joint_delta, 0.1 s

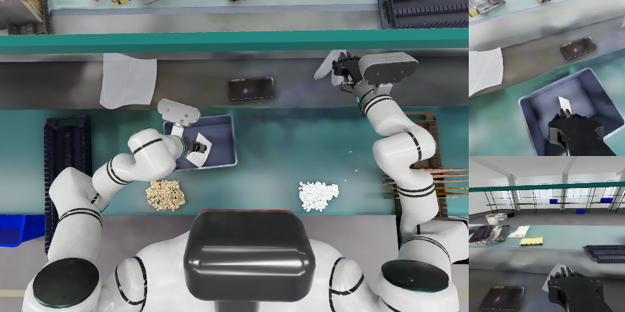R joints 11 95 -91 -113 -155 -59 200, 494 -286 210, 85 7 -53, 9 -100 0, 9. L joints -34 -105 114 116 143 108 -224, 284 133 79, 21 -8 -98, -31 -95 1, 8. Camera 155 -5 822, 12 2 -99, 0 -100 -2

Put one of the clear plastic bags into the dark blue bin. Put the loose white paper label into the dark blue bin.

R501499501499500498501491 L527505517490515471513492
